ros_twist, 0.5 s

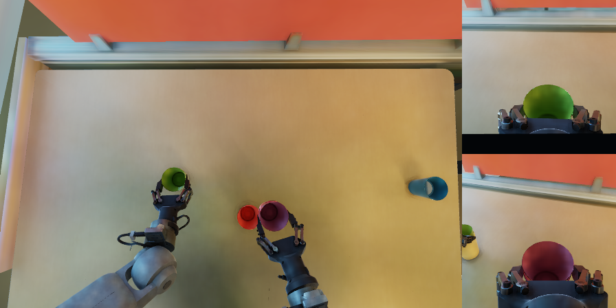R 497 -44 188, 73 22 -65, 30 -96 0, 75. L 594 248 81, 76 5 -64, 6 -100 0, 75. Camera 588 62 808, 11 1 -99, 1 -100 -1

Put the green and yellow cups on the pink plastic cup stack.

right_twist: {linear: {x: -0.022, y: 0.052, z: 0.004}, angular: {x: 0.00, y: -0.01, z: 0.08}}
right_gripper: {position: 0.035}
left_twist: {linear: {x: 0.000, y: 0.000, z: 0.000}, angular: {x: 0.00, y: 0.00, z: 0.00}}
left_gripper: {position: 0.035}
